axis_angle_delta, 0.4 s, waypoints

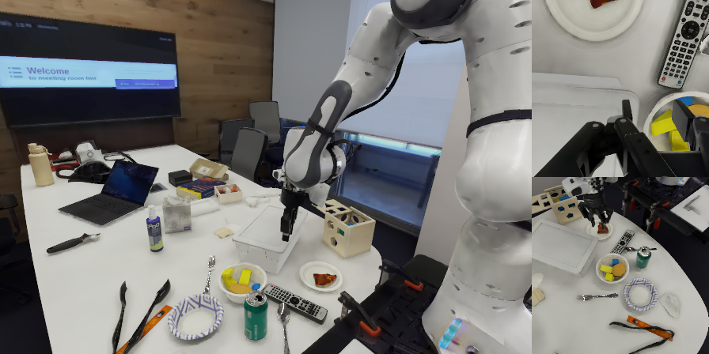R 483 11 191, 5 4 -100, -50 87 2, 43. Camera -35 572 662, 70 -62 -34, -66 -75 2

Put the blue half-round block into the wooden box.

position: 1.6 8.2 -2.1; rotation: 0.20 0.18 0.96 13.8; gripper: 4.2
